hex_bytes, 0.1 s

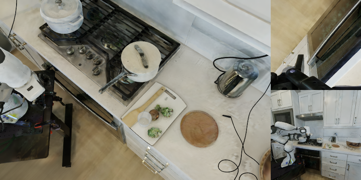R -380 792 356, 7 99 7, 1 -7 100, 87. Camera 955, 0 90 45, 100 0 0

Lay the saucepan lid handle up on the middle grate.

76F87B7E27FF7ED87B000
